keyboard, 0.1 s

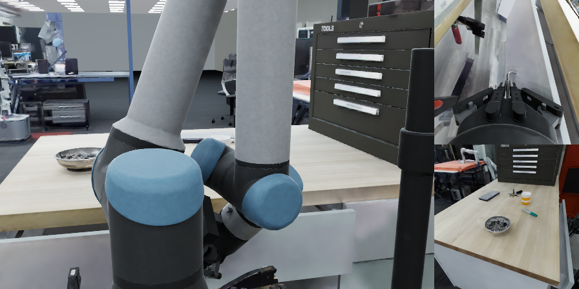R -58 432 790, -61 74 29, -19 -48 85, 10. Camera 321, 0 22 98, 100 0 0

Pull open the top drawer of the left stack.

> f1 s1 z14
